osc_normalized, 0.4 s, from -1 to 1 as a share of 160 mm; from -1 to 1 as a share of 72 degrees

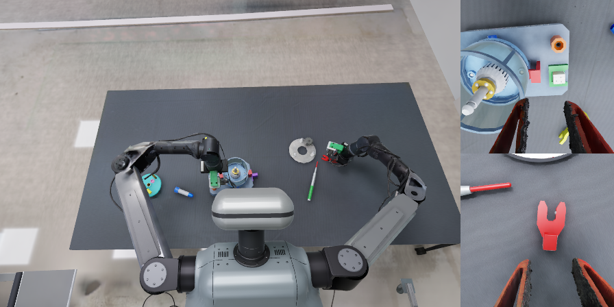R 481 -465 40, 12 22 -97, 88 -48 0, 28. L 377 111 197, 2 -1 -100, -2 100 -1, 27. Camera 23 44 1189, 40 1 -92, -3 -100 -2

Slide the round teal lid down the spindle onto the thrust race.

[0.000, 0.000, 0.000, 0.000, 0.000, 0.000, 0.40, 0.000, 0.267, 0.032, -0.017, 0.003, 0.372, 0.40]
